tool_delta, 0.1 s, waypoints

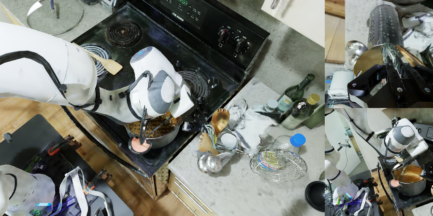R 147 755 312, 58 78 -26, 43 -2 90, 15. Camera 936, 0 89 45, 100 -1 0

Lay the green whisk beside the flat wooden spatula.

R493493428502502499485
